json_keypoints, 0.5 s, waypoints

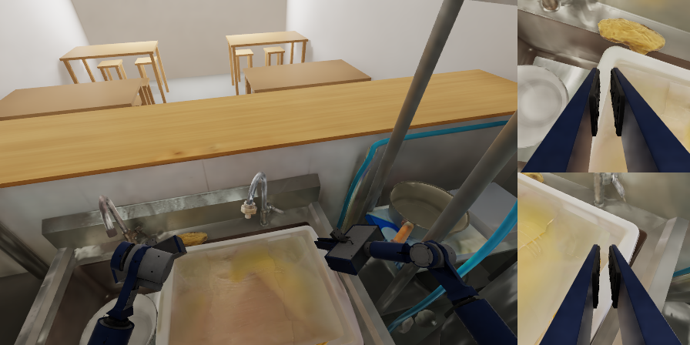R 572 -171 349, 53 54 -66, 72 -70 0, 8. L 499 304 364, 48 13 -87, 47 -88 12, 9. Base. Camera 114 -2 1032, 76 4 -65, 3 -100 -2
{"right": {"points": [508.6, -235.6, 427.7, 562.0, -161.3, 348.8, 582.0, -180.9, 348.9]}, "left": {"points": [441.5, 287.7, 468.1, 505.5, 291.1, 365.5, 491.9, 316.7, 362.0]}, "base": [0.0, 0.0, 0.000]}

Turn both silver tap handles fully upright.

{"right": {"points": [508.6, -235.6, 427.8, 562.5, -162.1, 348.7, 581.5, -180.6, 348.8]}, "left": {"points": [474.4, 240.6, 484.9, 542.0, 249.4, 385.2, 533.3, 274.9, 385.2]}}
